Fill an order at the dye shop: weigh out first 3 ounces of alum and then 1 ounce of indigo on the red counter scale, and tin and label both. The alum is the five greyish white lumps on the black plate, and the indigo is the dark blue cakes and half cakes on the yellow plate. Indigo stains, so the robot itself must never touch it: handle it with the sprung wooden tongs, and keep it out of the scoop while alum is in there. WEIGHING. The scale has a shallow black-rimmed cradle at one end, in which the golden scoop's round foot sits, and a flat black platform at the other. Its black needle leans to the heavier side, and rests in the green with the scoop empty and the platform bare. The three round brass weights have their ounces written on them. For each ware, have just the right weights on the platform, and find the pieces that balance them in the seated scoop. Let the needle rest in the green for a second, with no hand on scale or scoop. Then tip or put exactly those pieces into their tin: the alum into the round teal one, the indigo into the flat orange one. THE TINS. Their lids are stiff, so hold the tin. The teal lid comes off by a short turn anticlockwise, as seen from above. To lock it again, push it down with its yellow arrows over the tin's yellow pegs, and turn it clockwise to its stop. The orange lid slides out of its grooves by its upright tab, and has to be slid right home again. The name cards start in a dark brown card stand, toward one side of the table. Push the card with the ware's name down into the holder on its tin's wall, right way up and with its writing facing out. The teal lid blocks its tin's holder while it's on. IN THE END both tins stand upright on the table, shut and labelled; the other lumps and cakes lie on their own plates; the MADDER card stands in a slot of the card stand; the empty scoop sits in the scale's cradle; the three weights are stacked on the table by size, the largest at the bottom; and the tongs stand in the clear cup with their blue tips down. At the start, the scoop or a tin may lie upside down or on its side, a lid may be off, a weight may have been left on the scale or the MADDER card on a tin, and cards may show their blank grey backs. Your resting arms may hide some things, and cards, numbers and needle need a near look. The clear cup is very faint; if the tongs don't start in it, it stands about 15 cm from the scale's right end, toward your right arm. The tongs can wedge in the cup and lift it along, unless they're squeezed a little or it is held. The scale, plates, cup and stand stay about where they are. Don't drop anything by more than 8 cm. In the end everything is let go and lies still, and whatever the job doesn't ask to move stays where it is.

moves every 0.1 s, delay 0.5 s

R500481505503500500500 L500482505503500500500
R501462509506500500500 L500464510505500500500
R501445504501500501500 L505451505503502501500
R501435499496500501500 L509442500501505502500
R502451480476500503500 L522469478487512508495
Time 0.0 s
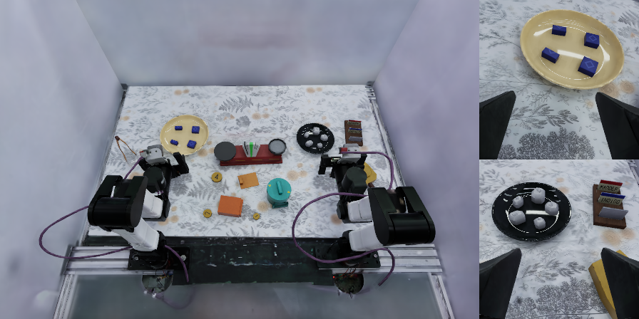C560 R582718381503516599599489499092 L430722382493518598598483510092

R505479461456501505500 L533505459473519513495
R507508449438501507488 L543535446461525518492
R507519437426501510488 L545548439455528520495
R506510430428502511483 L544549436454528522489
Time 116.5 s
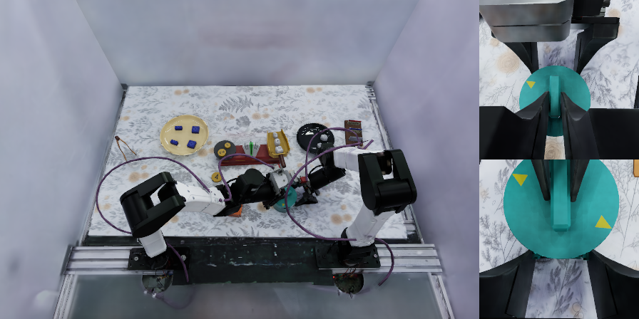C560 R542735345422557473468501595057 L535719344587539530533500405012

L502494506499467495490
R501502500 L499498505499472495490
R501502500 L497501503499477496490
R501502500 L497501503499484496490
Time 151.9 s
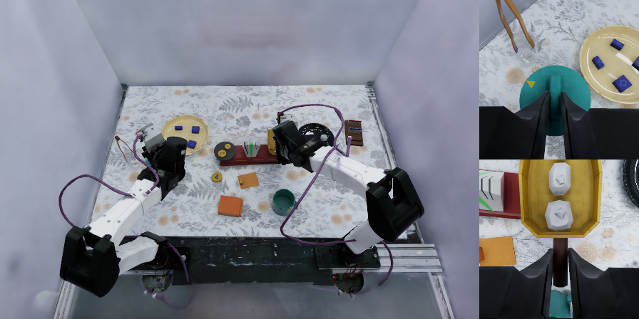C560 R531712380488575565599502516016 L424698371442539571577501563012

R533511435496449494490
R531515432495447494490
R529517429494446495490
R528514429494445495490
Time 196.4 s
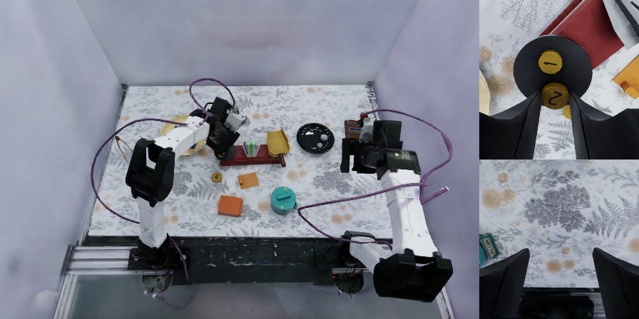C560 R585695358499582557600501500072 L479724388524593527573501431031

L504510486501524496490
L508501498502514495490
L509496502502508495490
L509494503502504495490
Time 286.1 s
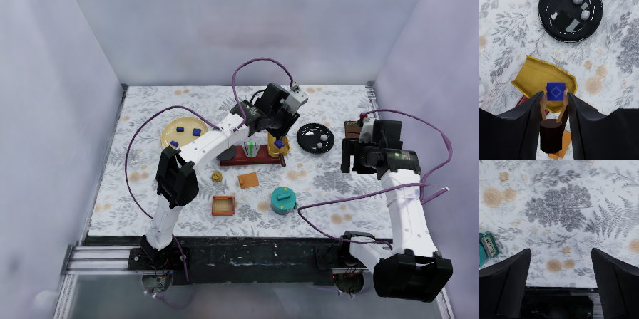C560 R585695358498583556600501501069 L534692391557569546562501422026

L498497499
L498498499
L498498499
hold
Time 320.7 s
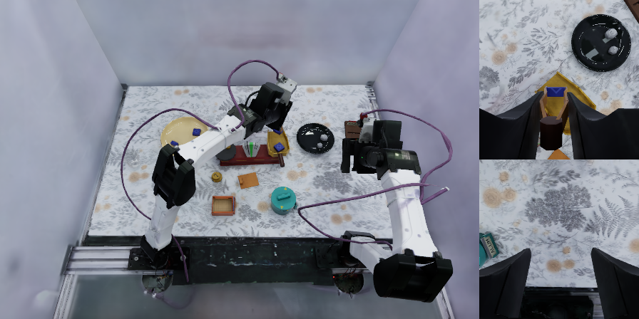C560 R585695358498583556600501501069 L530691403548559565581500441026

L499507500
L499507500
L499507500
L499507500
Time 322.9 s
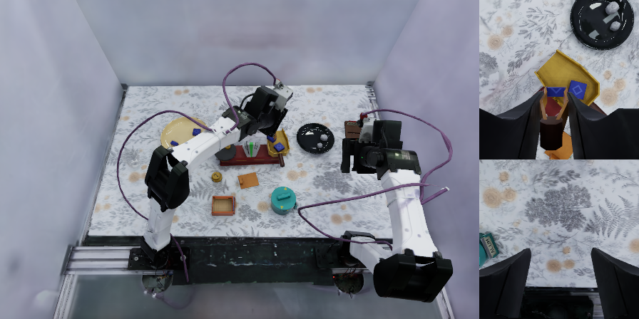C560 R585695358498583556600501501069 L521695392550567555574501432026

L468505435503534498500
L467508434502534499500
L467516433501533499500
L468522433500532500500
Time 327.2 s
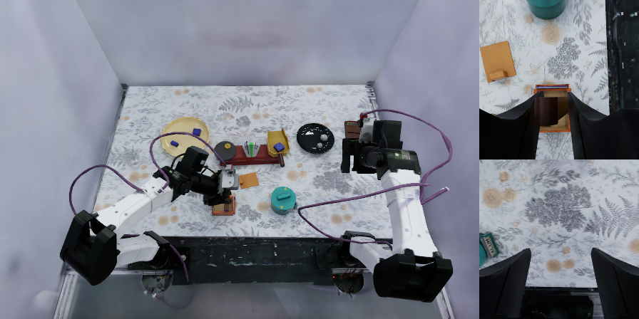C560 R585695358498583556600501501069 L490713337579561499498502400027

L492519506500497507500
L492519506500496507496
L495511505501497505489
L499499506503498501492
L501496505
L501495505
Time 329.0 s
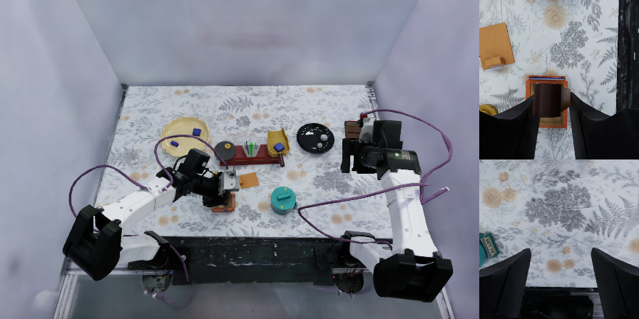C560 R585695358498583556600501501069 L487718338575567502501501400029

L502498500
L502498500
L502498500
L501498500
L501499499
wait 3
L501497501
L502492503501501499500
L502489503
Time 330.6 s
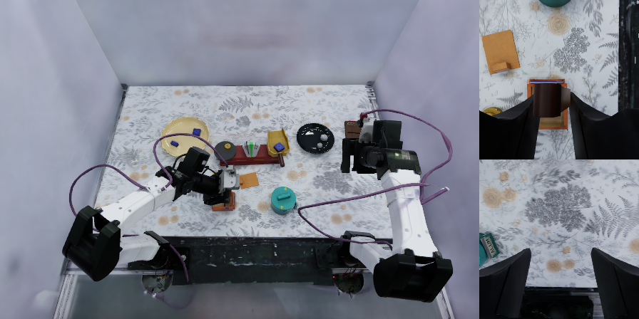C560 R585695358498583556600501501069 L489715340577564503501504400029

L496490494
L496487494
L494492492498500503500
L493498489496500504500
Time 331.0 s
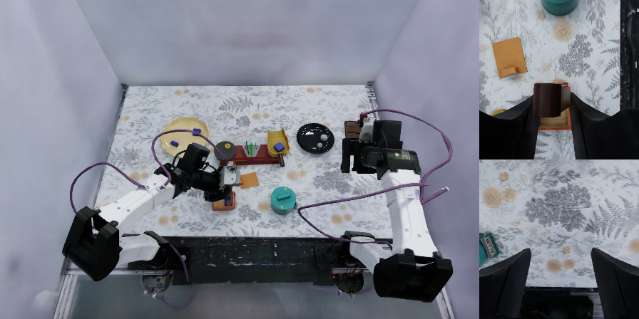C560 R585695358498583556600501501069 L489712341577563504501505400029

L492504489496500504500
L493506491496500504500
L495505493497500503500
L496504494498500503500
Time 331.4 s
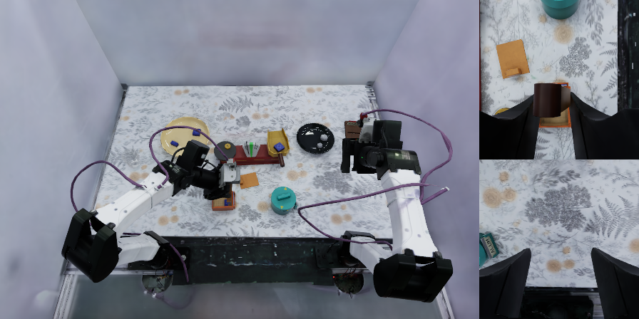C560 R585695358498583556600501501069 L489708341577563504501505400029

L496504495498500503500
L496504495498500502500
L496503495
L497502497
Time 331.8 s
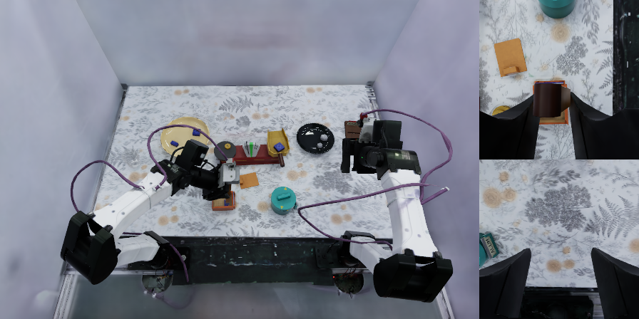C560 R585695358498583556600501501069 L489708340577564503501503400029

L498502498
L499502499
L499502500
L499502500
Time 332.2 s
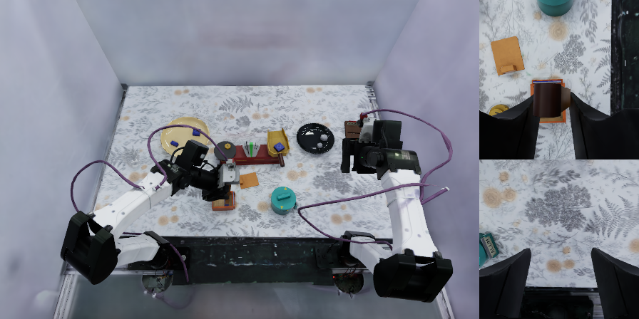C560 R585695358498583556600501501069 L488708339576565502501502400029

L499502500
L500502500
L500502500
L499502500
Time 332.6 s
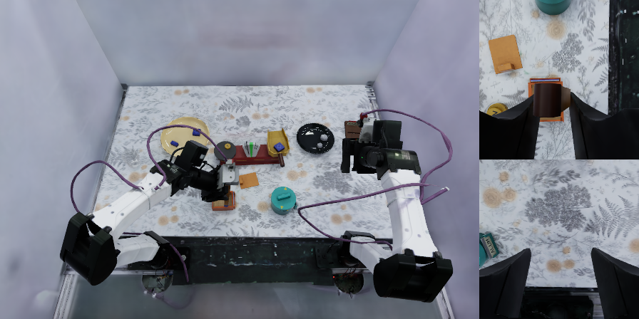C560 R585695358498583556600501501069 L488708338576565501501501400029

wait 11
L505486506502500499500
L509472510503499498500
L523467526503494497500
L536466539503488495500
L546476548500483495500
L550482553499480495500
L552478558500478494500
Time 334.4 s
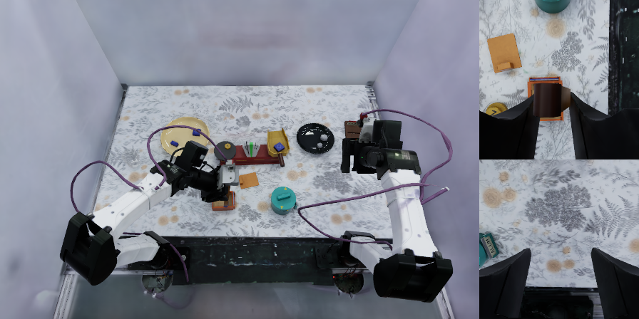C560 R585695358498583556600501501069 L487708338575566502501502400029

L554471562501477492500
L554469563502476491500
L553470562502476491500
L553472561502476491500
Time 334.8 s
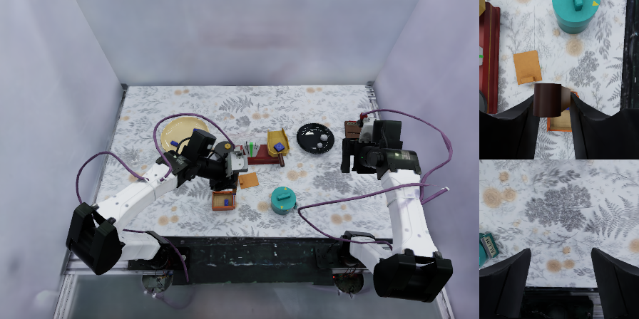C560 R585695358498583556600501501069 L497702349576564510510504401029

L552472560501476491500
L551473558501476491500
L549474556501477491500
L542482548501479492500
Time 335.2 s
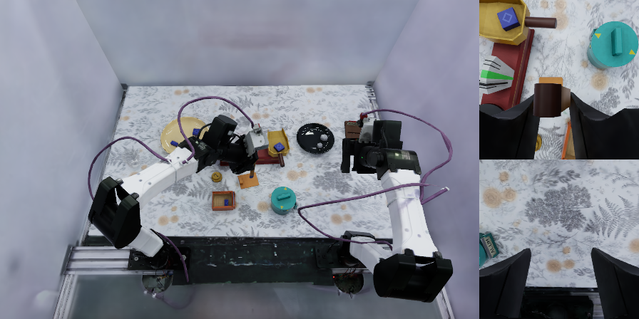C560 R585695358498583556600501501069 L511697365575562525529504404029

L535489541501482493500
L521506525499486496500
L511517514498490498500
L507512507498494498500
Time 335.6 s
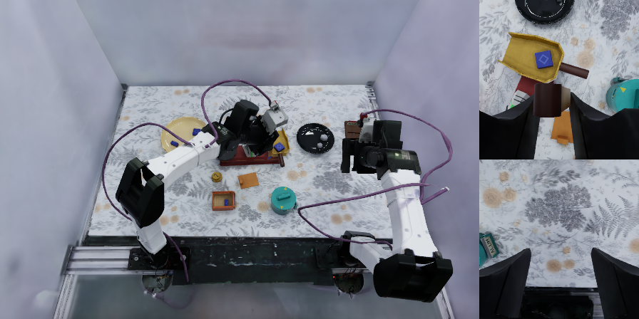C560 R585695358498583556600501501069 L525692382571558540547504412029

L507506505499496497500
L508502505500497497500
L508502505500497497500
L508502505500497497500
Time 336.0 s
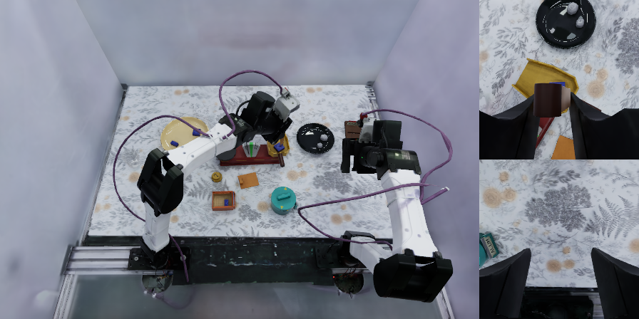C560 R585695358498583556600501501069 L532694390566558548557502418029

L508502504500498497500
L507502504500498498500
L506500502
L503497501
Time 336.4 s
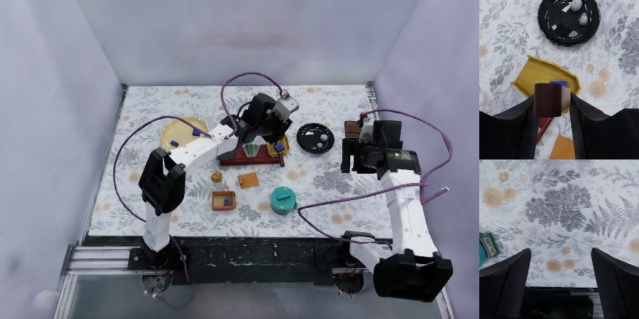C560 R585695358498583556600501501069 L531695390565559549559502419029

L502494501
L501493502
L500494501
L500494501
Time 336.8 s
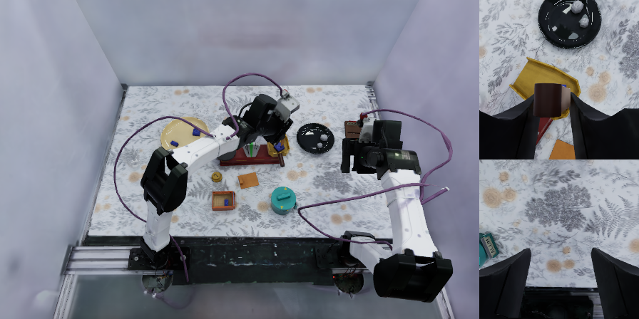C560 R585695358498583556600501501069 L533697391565558549560501420029

L500494501
L500494501
L501495501
L500497500
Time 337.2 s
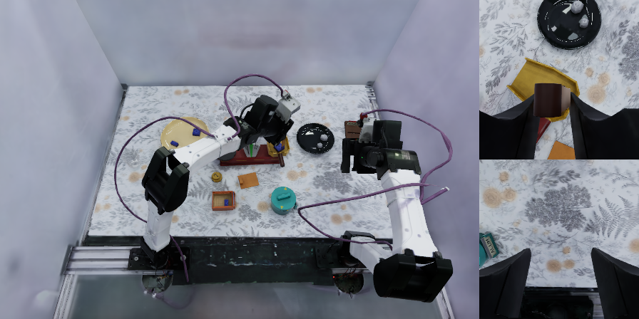C560 R585695358498583556600501501069 L533697391565558550561500421029

hold
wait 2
L500503499
L500506499
L500509499
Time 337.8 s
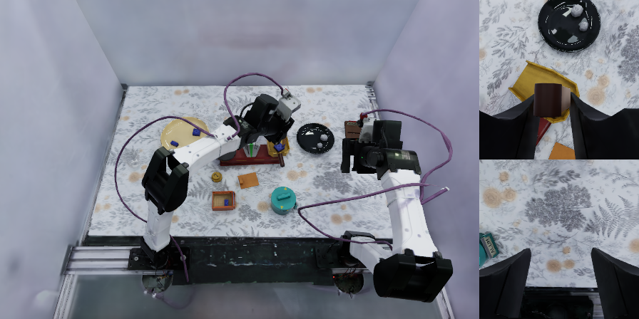C560 R585695358498583556600501501069 L534696392565557550561501421029

L500513499
L499517499
L498521498
L498523497
L498523498
L498522498
L498522498
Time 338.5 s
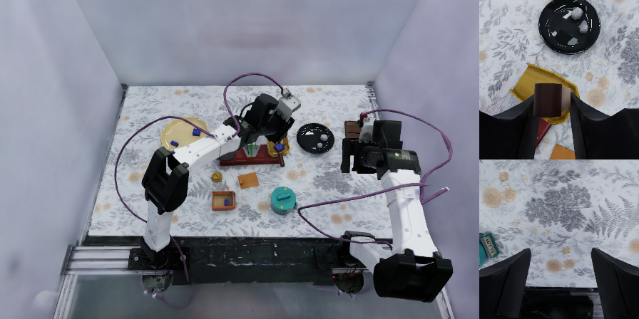C560 R585695358498583556600501501069 L534696392566556551561501421029

L498520497
L498518498
L498517498
L498516497
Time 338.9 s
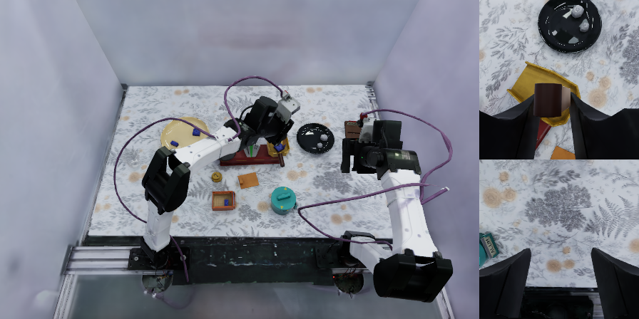C560 R585695358498583556600501501069 L534698392566555551561501421029

L498517497
L497517497
L497516497
L498512498
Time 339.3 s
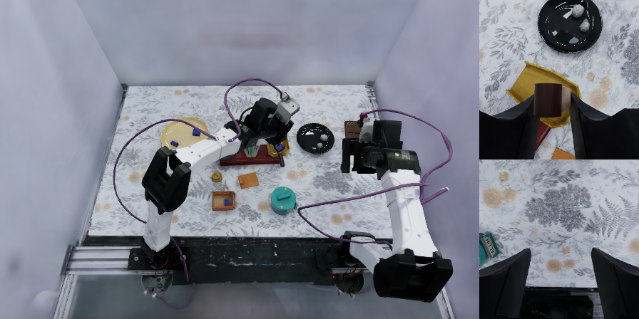C560 R585695358498583556600501501069 L534699392566555551561501421029

L500507499
L501503500
hold
hold
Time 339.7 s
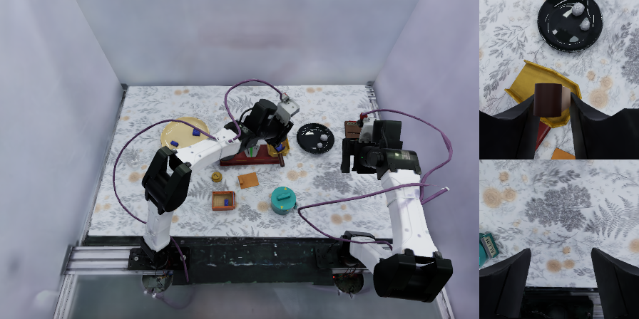C560 R585695358498583556600501501069 L533701392565556551561501421029

hold
L499500500500500500494
L499500500500500500494
L499500500500500500495
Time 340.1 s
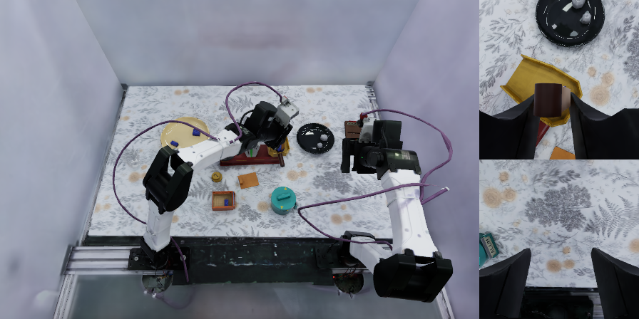C560 R585695358498583556600501501069 L533703391565557550561501420029

hold
hold
hold
hold
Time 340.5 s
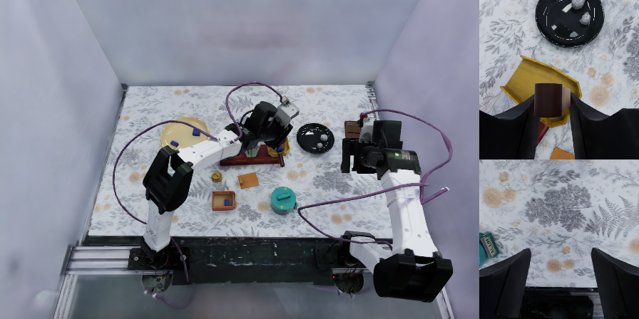C560 R585695358498583556600501501069 L534703391565557550561501420026

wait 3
L502489501501500499500
L503480502502500498500
L503474502502500498500
L502469502502500497500
L502465502502500497500
L501466501502500498500
L500473498501500499500
L498480497500500500500
L497484497
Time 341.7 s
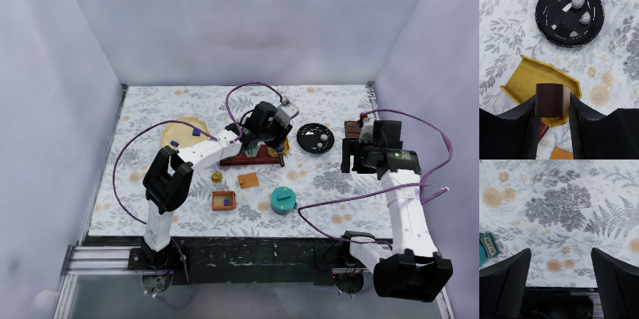C560 R585695358498583556600501501069 L534702391565557550561501420026

L498484498
L499481499
L500480500
L500479501
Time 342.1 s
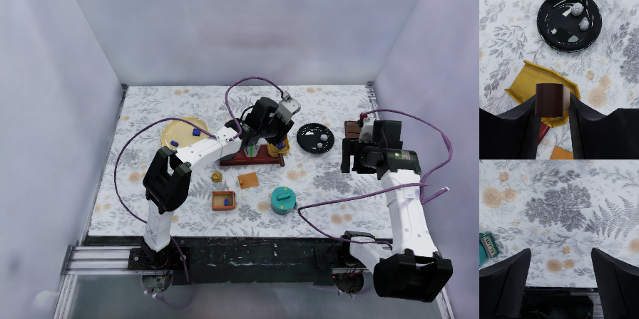C560 R585695358498583556600501501069 L534699392565557550561501420026

L501479501
L501480501
L501483500
L499489499
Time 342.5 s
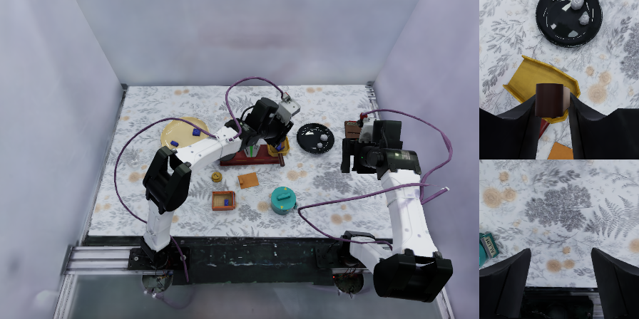C560 R585695358498583556600501501069 L533700391564559549561500420026

L499492499
L499493500
L500496500
hold
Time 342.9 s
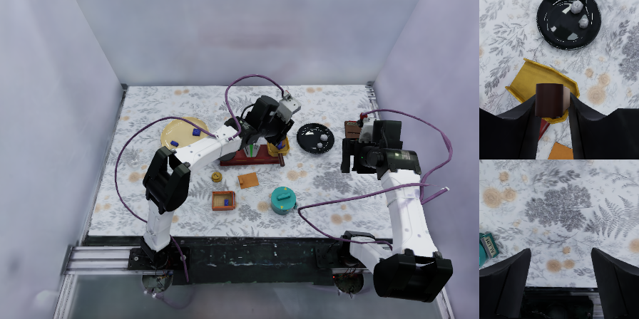C560 R585695358498583556600501501069 L534697391565558550561500420026

hold
hold
L498482500502501498500
L496463499504502496500
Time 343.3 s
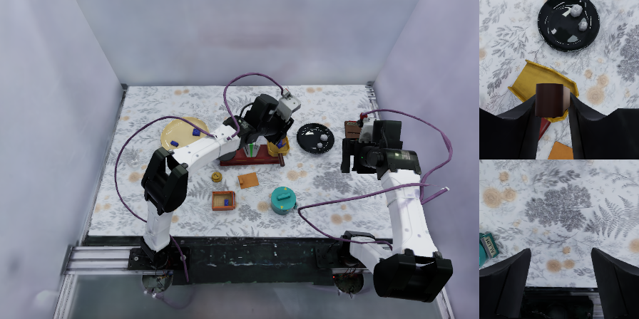C560 R585695358498583556600501501069 L533695391565557550561501420026

L478470482503507498500
L460482464501513500500
L445501451499518502500
L440516449498520504500
L443527451498522504500
L447535450498523504500
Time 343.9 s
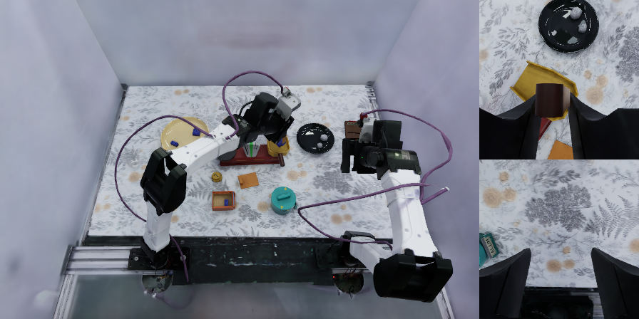C560 R585695358498583556600501501069 L533689390566555551560501420026

L448538448498524504500
L449537447498524503500
L450537446498525503500
L451540445497525503500
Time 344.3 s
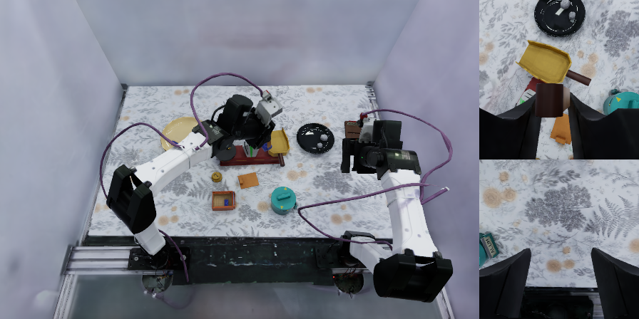C560 R585695358498583556600501501069 L515684376573553544549503413026

L453547446496525503500
L454553446495524503500
L464557452494522502500
L473556458493519501500
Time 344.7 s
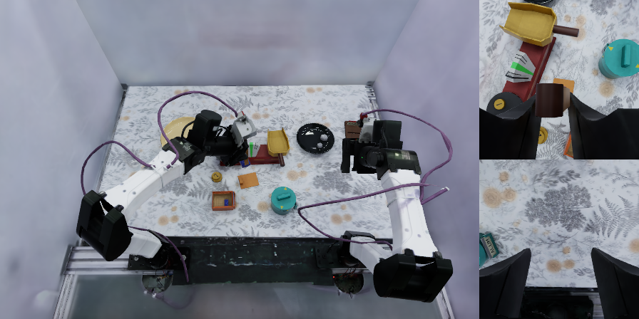C560 R585695358498583556600501501069 L497689362578554532534506406026

L487548468492515500500
L495541476492511499500
L500528483492508498500
L501522486492506498500
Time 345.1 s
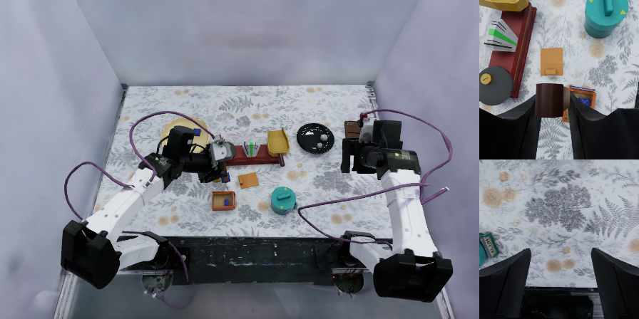C560 R585695358498583556600501501069 L482699351580556521519510402026

L502517489492505497500
L501517490492504497500
L501517490492504498500
L501517490491503498500
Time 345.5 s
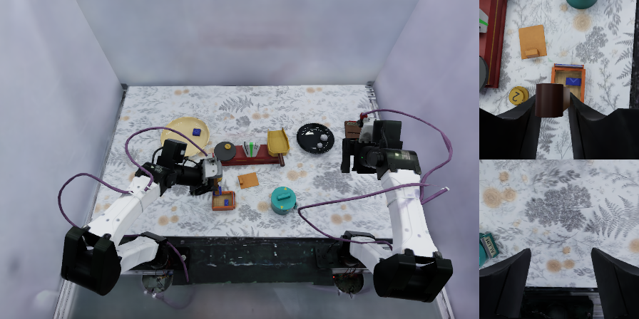C560 R585695358498583556600501501069 L478708345580558513510509401026

L501515490492503498500
L501508493495502498500
L501501496
L501499498
